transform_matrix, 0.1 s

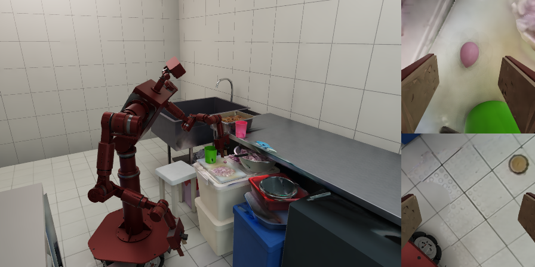R 429 -398 -139, 33 2 -94, 0 -100 -3, 74. L 617 328 82, 18 -10 -98, -48 -88 0, 42. Base. Head 32 58. Camera 650 -1480 908, -11 93 -34, 99 12 0
right matrix: 0.944 -0.004 0.331 0.429 -0.013 -1.000 0.024 -0.398 0.330 -0.026 -0.943 -0.139; gripper: 0.074
left matrix: 0.861 -0.475 0.181 0.617 -0.465 -0.880 -0.097 0.328 0.205 -0.001 -0.979 0.082; gripper: 0.042
base: 0.000 0.000 0.000
head: 0.557 1.010

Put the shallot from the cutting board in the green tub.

right matrix: 0.944 -0.004 0.330 0.429 -0.013 -1.000 0.023 -0.398 0.329 -0.026 -0.944 -0.139
left matrix: 0.865 -0.468 0.182 0.620 -0.457 -0.884 -0.100 0.329 0.207 0.004 -0.978 0.075
head: 0.555 1.011
